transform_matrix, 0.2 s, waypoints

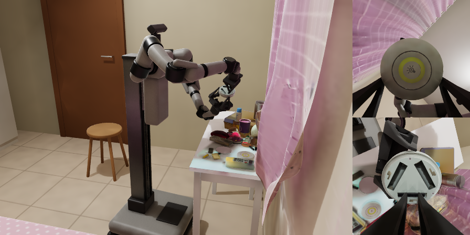R 442 86 322, -17 47 -86, 35 85 39, 17. L 403 88 294, 39 -16 91, -72 56 41, 88. Base. Camera 731 -1480 728, -34 87 -34, 93 36 0
right matrix: -0.922 0.346 -0.175 0.442 0.230 0.852 0.471 0.086 0.312 0.394 -0.865 0.322; gripper: 0.017
left matrix: 0.574 -0.719 0.391 0.403 0.812 0.560 -0.164 0.088 -0.101 0.412 0.906 0.294; gripper: 0.088
base: 0.000 0.000 0.000

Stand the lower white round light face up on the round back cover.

right matrix: -0.920 0.352 -0.172 0.444 0.235 0.848 0.474 0.082 0.313 0.396 -0.863 0.327; gripper: 0.029
left matrix: 0.575 -0.720 0.388 0.403 0.812 0.560 -0.166 0.088 -0.098 0.410 0.907 0.295; gripper: 0.070
